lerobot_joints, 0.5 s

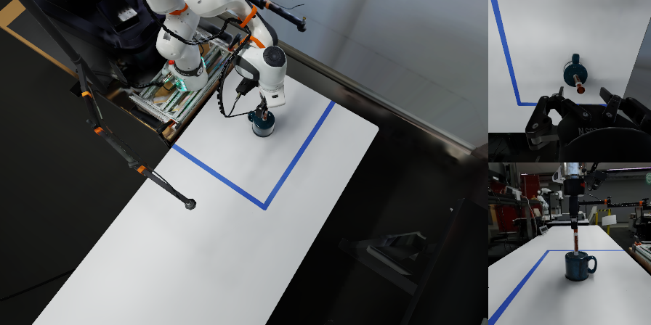R joints 16 -13 -17 -154 -4 142 1, 404 4 202, 0 2 -100, -3 100 2, 88. Camera 646 -521 1310, -16 24 -96, 82 57 0
{"j1.pos": 16.4, "j2.pos": -13.5, "j3.pos": -17.1, "j4.pos": -154.2, "j5.pos": -4.3, "j6.pos": 141.9, "j7.pos": 1.4, "grip.pos": 100}

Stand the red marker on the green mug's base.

{"j1.pos": 15.3, "j2.pos": -22.1, "j3.pos": -15.2, "j4.pos": -149.5, "j5.pos": -7.1, "j6.pos": 128.2, "j7.pos": 4.5, "grip.pos": 100}
